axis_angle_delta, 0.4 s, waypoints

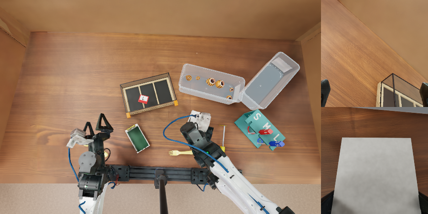R 234 -165 94, 56 -15 -81, -17 -98 6, 70. L 228 286 175, 95 25 -19, 31 -76 58, 94. Camera 156 9 862, 20 0 -98, 4 -100 0

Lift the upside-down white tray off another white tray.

right position: -1.1 4.8 3.9; rotation: 0.44 0.87 -0.21 29.4; gripper: 5.8
